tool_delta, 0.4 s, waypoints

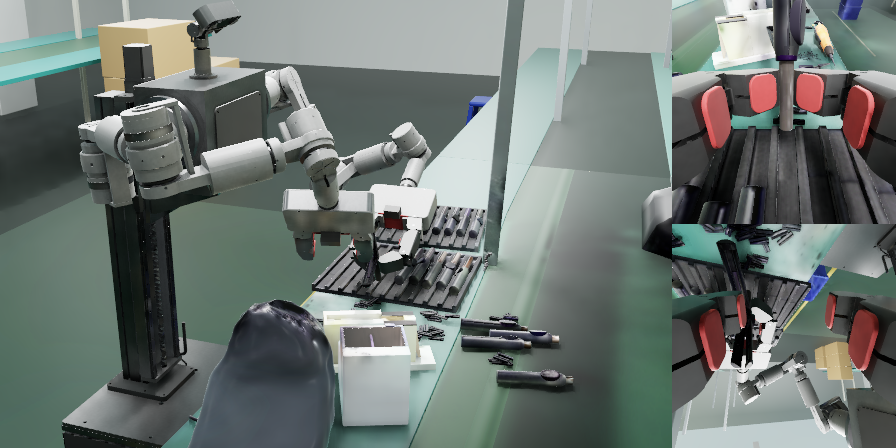R 1 672 1665, 5 67 74, -100 -1 8, 106. L 94 761 1775, -32 40 -86, -93 5 37, 2. Camera 852, 0 34 94, 100 0 0

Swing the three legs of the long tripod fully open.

R476500496500500500500 L503500499500501500498
